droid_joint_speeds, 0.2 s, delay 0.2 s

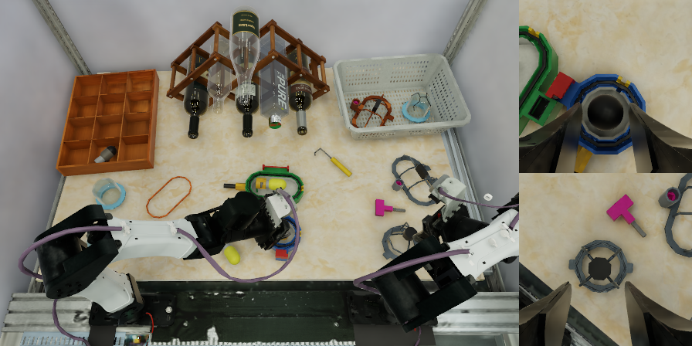R joints -63 66 51 -91 -48 -111, 150 -370 146, 58 49 -65, 64 -77 0, 50. L joints -62 89 38 21 2 2, 188 -59 76, 36 -79 -50, -91 -42 0, 44. Camera -153 -37 957, 48 4 -87, 0 -100 -4

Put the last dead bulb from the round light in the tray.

[0.00, 0.00, 0.00, 0.00, 0.00, 0.00, 0.43, 0.00, 0.01, -0.04, 0.04, -0.01, -0.01, 1.00]
